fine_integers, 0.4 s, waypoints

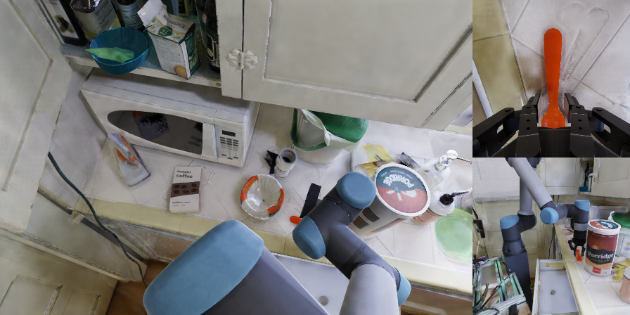R 315 -299 24, 0 0 -100, 79 -62 0, 30. Camera 145 3 883, 46 -13 -88, -26 -97 0
31544,-29912,2429,-28216,-13761,-42,3028

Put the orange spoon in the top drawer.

31566,-29937,2456,-28234,-13747,-45,33
